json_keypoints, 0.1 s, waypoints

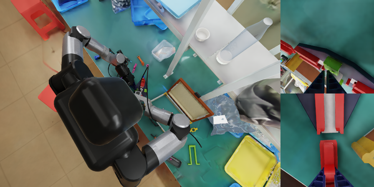R 169 9 40, 11 10 -99, 68 -73 0, 14. L 243 134 34, 0 -73 -69, 65 52 -55, 6. Camera 118 -109 1044, 13 19 -97, 81 -58 0
{"right": {"points": [156.0, -2.6, 159.2, 157.3, 21.6, 40.4, 180.3, -3.2, 40.5]}, "left": {"points": [243.0, 221.5, 116.6, 251.1, 141.1, 27.0, 234.5, 127.7, 41.2]}}

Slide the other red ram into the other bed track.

{"right": {"points": [155.1, -2.6, 159.2, 161.2, 16.5, 40.5, 174.9, 1.9, 40.5]}, "left": {"points": [240.5, 222.7, 112.5, 249.4, 143.8, 21.5, 232.4, 129.6, 36.1]}}
